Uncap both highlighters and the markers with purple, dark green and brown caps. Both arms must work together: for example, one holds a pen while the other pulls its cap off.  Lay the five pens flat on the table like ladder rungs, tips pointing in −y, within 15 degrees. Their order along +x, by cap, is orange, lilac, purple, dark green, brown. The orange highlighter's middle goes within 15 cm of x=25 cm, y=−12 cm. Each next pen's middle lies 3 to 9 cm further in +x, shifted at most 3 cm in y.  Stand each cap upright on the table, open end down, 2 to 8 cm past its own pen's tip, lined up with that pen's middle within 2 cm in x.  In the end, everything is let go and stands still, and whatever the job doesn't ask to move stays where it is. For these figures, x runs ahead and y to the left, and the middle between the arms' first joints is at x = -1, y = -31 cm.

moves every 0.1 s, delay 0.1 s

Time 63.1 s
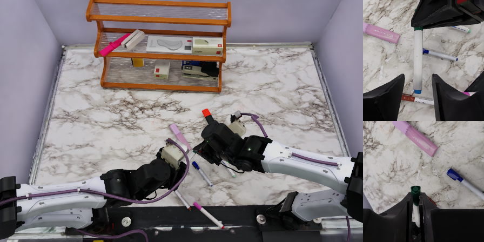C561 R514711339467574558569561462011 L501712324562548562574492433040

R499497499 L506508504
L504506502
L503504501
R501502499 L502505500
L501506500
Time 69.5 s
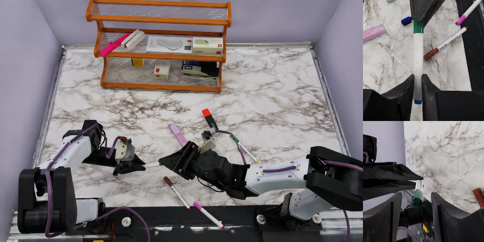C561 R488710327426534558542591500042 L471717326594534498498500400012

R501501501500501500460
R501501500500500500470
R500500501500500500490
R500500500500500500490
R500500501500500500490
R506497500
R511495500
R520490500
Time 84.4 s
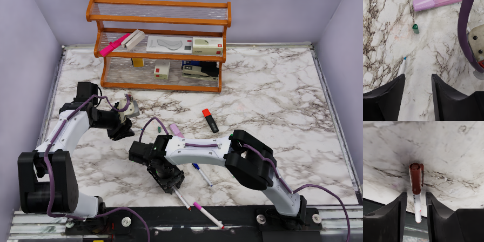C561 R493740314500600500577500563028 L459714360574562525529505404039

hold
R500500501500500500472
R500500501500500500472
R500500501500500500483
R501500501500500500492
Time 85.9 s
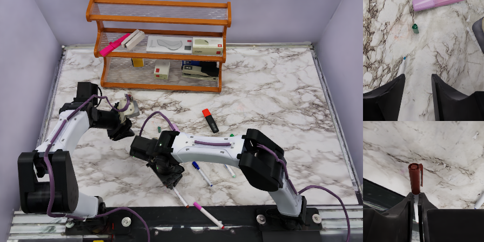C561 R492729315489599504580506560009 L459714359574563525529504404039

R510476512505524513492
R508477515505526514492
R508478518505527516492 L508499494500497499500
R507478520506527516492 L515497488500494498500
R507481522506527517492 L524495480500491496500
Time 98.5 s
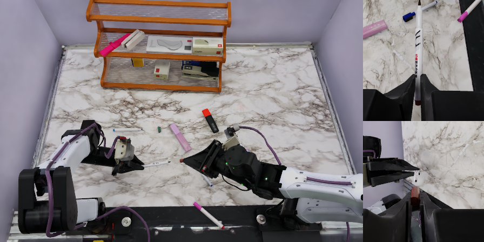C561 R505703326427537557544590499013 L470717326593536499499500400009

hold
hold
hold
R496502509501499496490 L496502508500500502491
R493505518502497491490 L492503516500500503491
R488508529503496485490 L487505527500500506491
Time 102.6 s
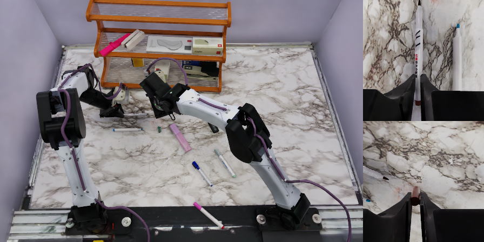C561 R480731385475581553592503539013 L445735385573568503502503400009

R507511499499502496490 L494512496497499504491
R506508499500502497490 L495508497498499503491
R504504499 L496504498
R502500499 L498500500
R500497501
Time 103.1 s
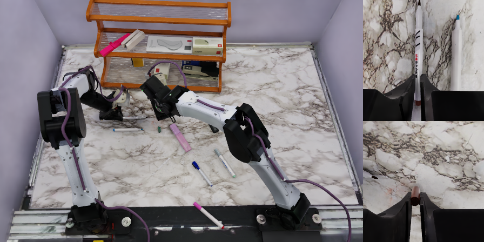C561 R482734385479582553593500537013 L444738383571571501502500400009

R500497501 L500497501
R499497500 L500497501
R499497500 L500497501
R499497500 L500497501
R499497500 L500497501
R499497500 L501497501
R499497500 L501497501
R499497500 L501497501
R499499500 L501498501
R499500500 L501498501
R500500500500500500527 L501498501500500499520
R500500500500499500527 L501498501500500499520
R500500500500499500525 L501498501500500499518
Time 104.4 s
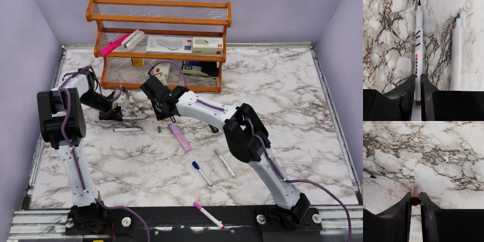C561 R482734385479582553593500537037 L443738383570571502503500400026

L501498501
L501498501
L501498501
hold
R498494502501499501500 L501494502502500500500
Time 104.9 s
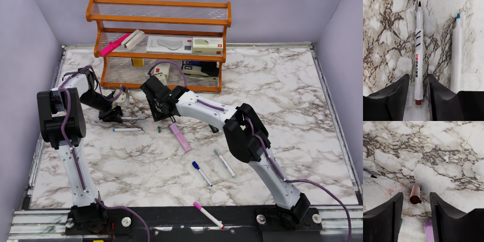C561 R482734385479582553593500537039 L443738383570571502503500400028

R496489505502499502500 L501488503503500500500
R496478505503500504500 L501478503506500500500
R495468505504499505500 L501468503509500501500
R500461498502497504500 L501461503509498500512
R505455491500496503500 L501459502507496499512
R510456479498494501490 L503465496503494497509
R515465469496492500490 L504471493499492497500
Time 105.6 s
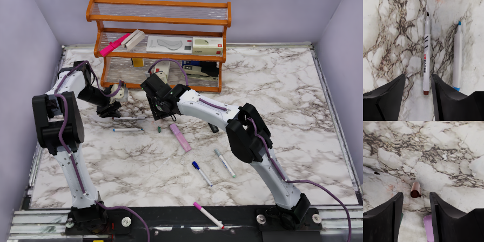C561 R483726384477582553592501538033 L444726385570570510505509401039

R519480460494491497492 L508474487498492496500
R519491457493491496500 L513476482498491496500
R515494455492490496500 L517481478498491496500
R512494452493489497500 L520484479499492496500
R510491451493489497500 L520488482501492496500
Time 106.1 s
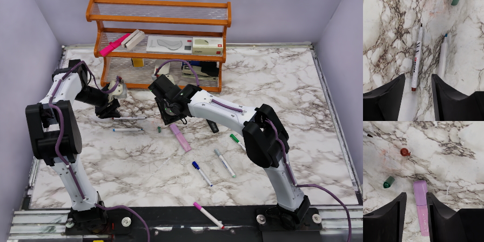C561 R492724370479587544590499545030 L446718378572568515517504402039

R510490451493489498500 L523490483502492496500
R510489453493490498500 L523493483502492496500
R513492452493490497500 L523492484503492496500
R514494452493490497500 L522493486503492496500
R514495451492490496500 L522494486503492496500
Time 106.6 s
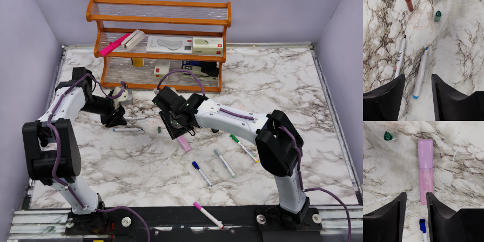C561 R498723357479590537586499551030 L453716369572566520525502403039

R514496451492490497500 L522494486503492496500
R514497451492490497500 L522495486503492496500
R515499450492490496500 L521495486503491497500
R514499450492490496500 L520496487503491497500
R512501451492490496500 L519496487503490498500
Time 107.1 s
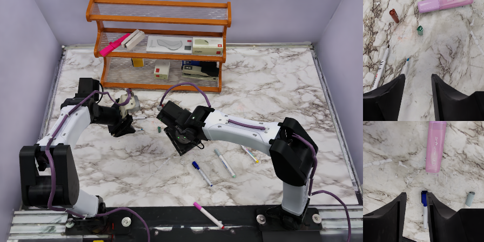C561 R503723342480594529581499559030 L461714360574562526533500406039

R513503450491491496500 L517498489503490498500
R513505450491491496500 L516498489503489499500
R513506450491492496500 L515499490503489499500
R512507450491492496500 L515499490503488499500
R511507450490493496500 L515499490503488499500
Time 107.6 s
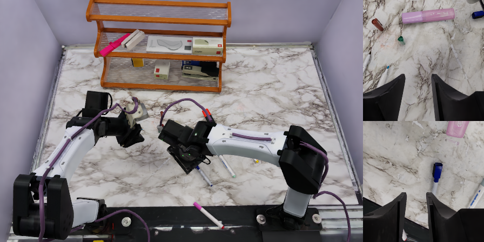C561 R508726324483597519573499568030 L470712351574559532541498409039

R511508451490494496500 L514498491503488499500
R511508452490494496500 L513498492503488499500
R509505463492496497500 L508499499503489500500
R509504467493497497500 L507500501503489500500
R508503471494497497500 L505501503503490500500
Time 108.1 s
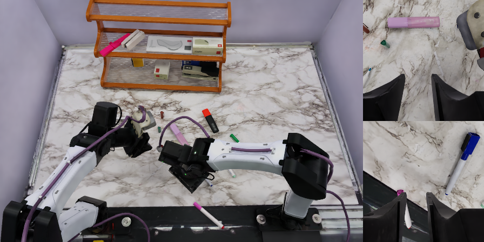C561 R510730313486598512568501573030 L474710345573558536547496412039

R508503470494497497500 L505502502504491500500
R507502472494497498500 L504501503505492500500
R507501475494498498500 L504500505505492500500
R507500479495499498500 L503500506505493500500
R506500480495499498500 L503500506505494500500
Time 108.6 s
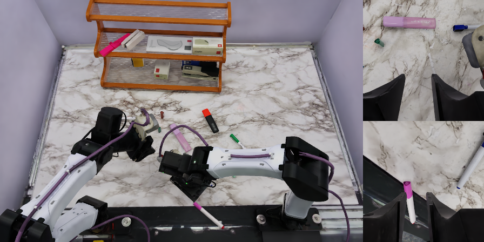C561 R512731307488599508566502575030 L477711342571558539551494414039

R506500480495498498500 L502500506505494500500
R506500480495498498500 L503499506506494500500
R507500481495498498500 L503499506506494500500
R506499484496499498500 L502499508506495500500
R506499486496499499500 L501500510506495500500
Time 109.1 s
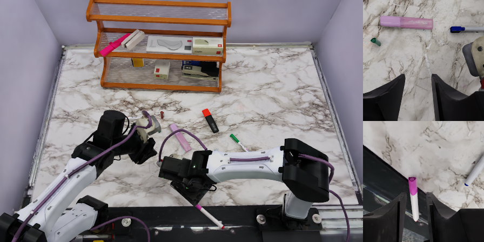C561 R512732303489599506565503576030 L478711340571558541553494416039

R505498488497500499500 L500500511506496500500
R504498489497500499500 L500500510506496500500
R503497490497500499500 L500500510506497500500
R503497490497499499500 L500500510506497500500
R503498491 L501499509505497500500
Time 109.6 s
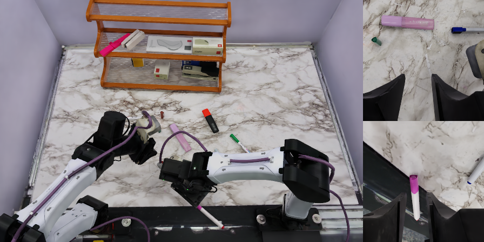C561 R513732302489599505565503576030 L478711341570558542555495417039

R503498494 L501497508505498500500
R503499497 L502496506504499499500
R502500499 L501497504
L500498502
hold
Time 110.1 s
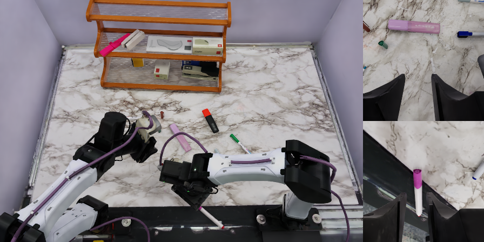C561 R513732300490599503564504576030 L478711343569556546556499417039

hold
hold
L501500498
L501500498
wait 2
R500507501500500498500
R500512501499500496500
R500513501499500495500
R500516501499500494500
R499515501499500495500
R497513502499500496500
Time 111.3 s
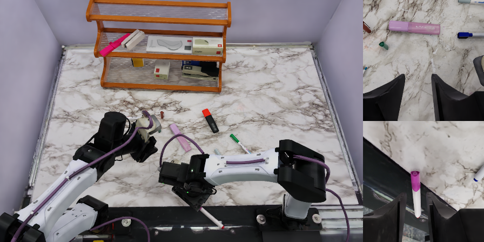C561 R515735300495600502564502576030 L478711343569556546556499417039

R495511502500500497500
R494511503500500497500
R493511503500500497500
R492510503
R492507503
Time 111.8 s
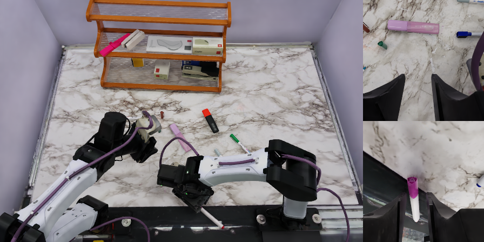C561 R515739300500600500564500577030 L478711343569556546556498417039

R492504503
R492503503
R492503503
R492503503
R492502503
R494501503
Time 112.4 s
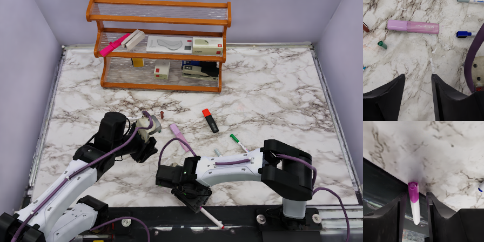C561 R514740300500600500564499577030 L478711343569556546556498417039

R497500502
hold
hold
hold
R501500500500500499471
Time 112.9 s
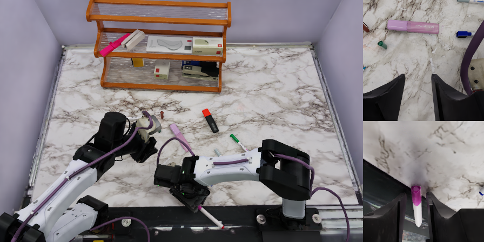C561 R513740300499600501564500577024 L478711343569556546556498417039

R501500500500500499471
R501500500500500499481
R501500500500500499490
R501500500500500499490
R501500500500500499490
R499494501500500502490
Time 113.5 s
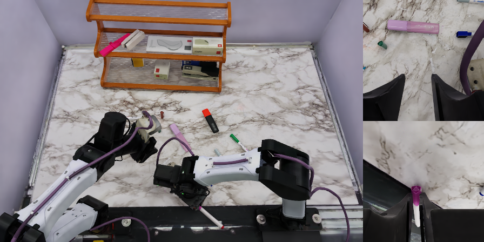C561 R513740300499600501564500577011 L478711343569556546556498417039

R498489501501500504490
R498478501501500508490
R497468501502500511490
R498461504503505513490
R502461507503510512490
R506468510502517511490 L503499497500498500500
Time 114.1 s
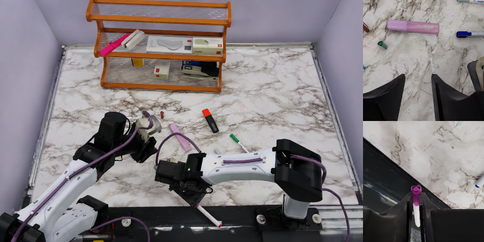C561 R510730301487599504565506575011 L478711343569556546556498417039

R509474511501522510490 L506499492500497499500
R510479515502526510490 L510498488500495499500
R509481517502528511490 L510500486499493499500
R507483520503528512490 L508505485498490499500
R505485524503529513490 L507509486497488500500
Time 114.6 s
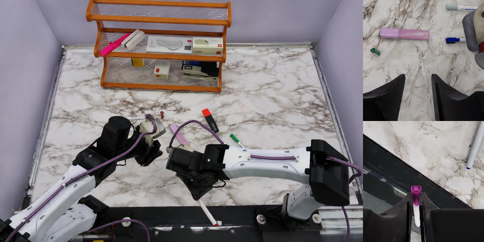C561 R512720306476596511584515553011 L484707336571553546556498417039

R503487526503529514490 L506509487497487500500
R501488528504529515490 L507507489497486499500
R501490528504528515490 L506507490498485499500
R500490529504528516490 L505507490498485499500
R499491531505528516490 L506506491499485499500
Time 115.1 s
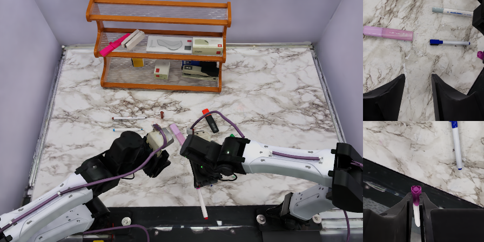C561 R513716315467592523593527524011 L491707328570552549560494420039

R499491532505529516490 L505505492499484499500
R499491532505529516490 L505506493499484499500
R499491533505529517490 L504505495500484498500
R500491534505529517490 L503505497500484499500
R500491534506529517490 L503505498500485499500
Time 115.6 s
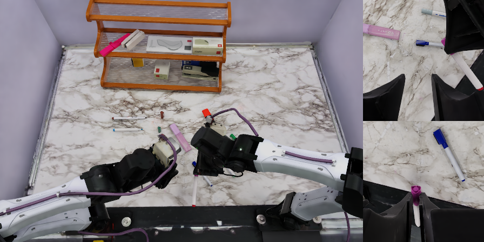C561 R513714323463586535592540498011 L495706322568551553565492425039

R500491534506529517490 L503504500500486499500
R500490534506529517490 L503501501501486499500
R501490535506530517490 L503502506502488499500
R501489536506530517490 L503503510502490499500
R502491528506522514490 L501501513502491499500
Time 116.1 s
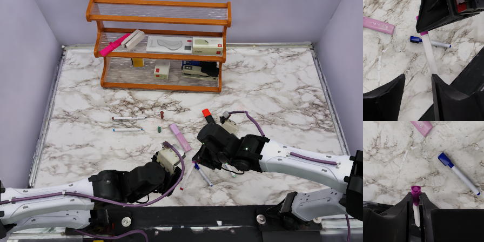C561 R513712334465578551578555470011 L498709318563552557570491429039

R502492520505515510490 L504502516503493498500
R503494512504509507490 L506505517503494498500
R503495509504506505490 L506506517503494498500
R503496507504504504490 L505509515503495499500
R504497506504504503490 L504510512502496500500
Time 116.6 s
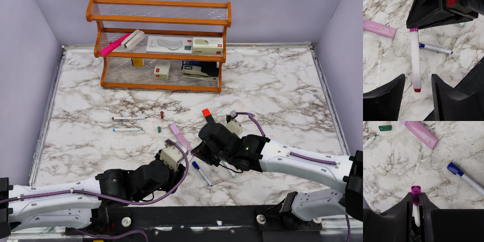C561 R512711337465575556572560465011 L500709321563550559573490432039

R503497505503503502490 L503512512502497500500
R502497504502502501490 L502513511502497501500
R500499503 L502513511502498501500
L502512510502498501500
L500511509502498502500
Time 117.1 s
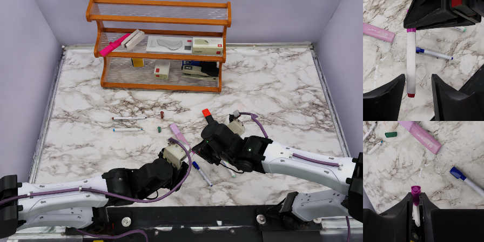C561 R513710338465573558570562464011 L502711323562550560573489433039

R501502499 L498510507502498502500
R501502499 L497508506502498502500
R501502499 L496508506502498502500
R500502499 L496509506502498502500
R500502499 L495509506502498503500
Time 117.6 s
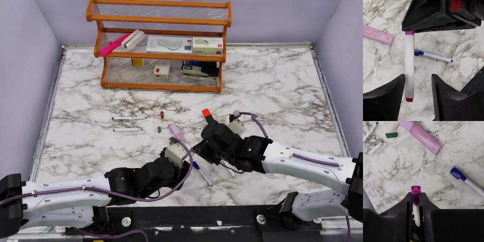C561 R513710338465573559570562464011 L503712324563550560573489433039

R500502499 L495508505502498503500
R500502499 L497504504
R500502499 L498500503
R500502499 L498500503
L498500502
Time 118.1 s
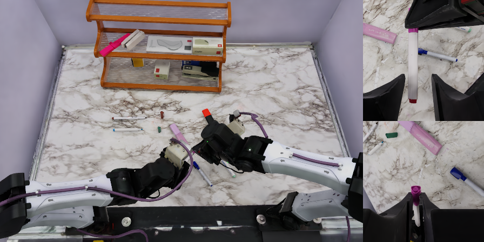C561 R513710338465573559570562464011 L502714325561550561574491433039

hold
R500502499
hold
hold
hold
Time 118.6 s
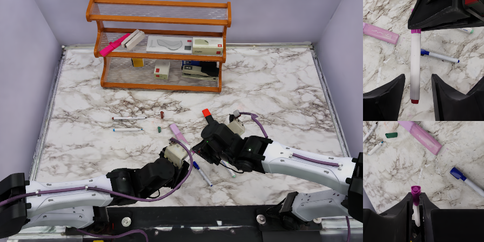C561 R513710338465573558570562464011 L502714325560550562575492434039

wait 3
L499502501500501500486
L497503503500501500486
L498502503500501499464
L501500500499501499473
L504497498499502498484
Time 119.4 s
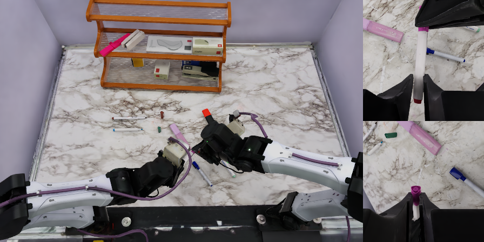C561 R513710339465573559570562464011 L501715326560550562575492434012

L502497499500501499488
L502497499500501499488
L502497499500501499488
R501500499500500500516 L502497500
R501500499500500500516 L502497500
R501500499500500500514 L501497500
L502497499
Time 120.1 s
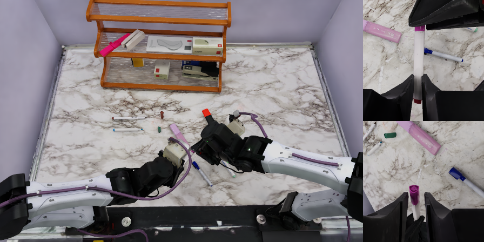C561 R513711338466574558570561464026 L501715326560551562575492434012

L502497499
R499498501 L502497499
R499498501 L502497499
R493497498502498504517 L494498499501506498490
R487497496504496507517 L486499499502511498490
R479496493506494510513 L475502499503518498490
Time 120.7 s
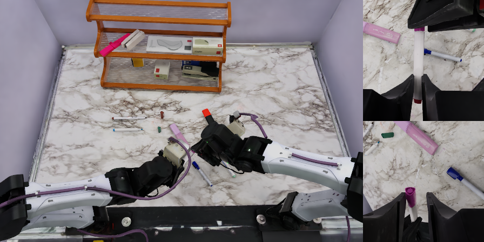C561 R512712338463573558569563465042 L499713327565548559571490430012

R472493491509492513500 L470507496504523499490
R471494488509491513500 L468510495505527500490
R471497485509491513500 L468512494505529501490
R472498484509490512500 L469513493505530502490
R473501483509490511500 L471513491505531502490
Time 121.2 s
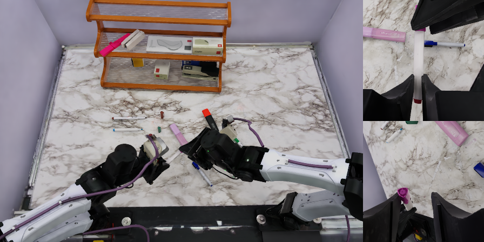C561 R503710334448560561560576477043 L486713330577541548555493417012

R471499486509491512500 L477513484504535500490
R467491490510491515500 L484513477502538499490
R470485494509493514500 L493509475500534498490
R473483495509494514500 L497502477500531496490
R475483495508494513500 L499497480501528494490
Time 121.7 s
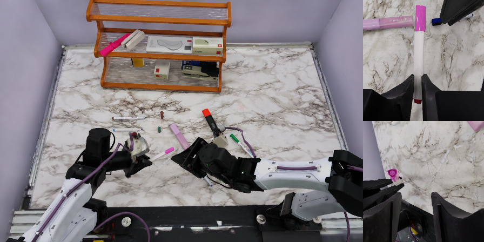C561 R497714330438551560555582487043 L476718330586543526531497405012

R477486493507494512500 L496495483501524494490
R479489493506495510500 L496497484500520494490
R482488494506495509500 L499498482499517494490
R483488494506495509500 L499498481498515494490
R484489494505495509500 L499496483498514494490
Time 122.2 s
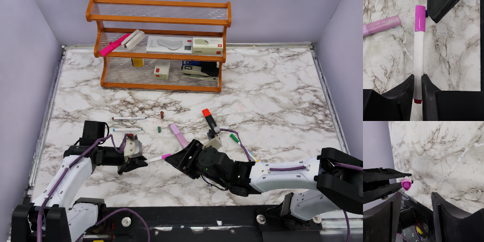C561 R492712329432542560549587494043 L472718330590541511511502401012

R483490492505495509500 L497496485496513494490
R484491492504496507500 L499496485496510493490
R487490493504496506500 L502495484495507493490
R490490496503497505500 L505493484495505493490
R492491497502498505500 L506492486494503493490
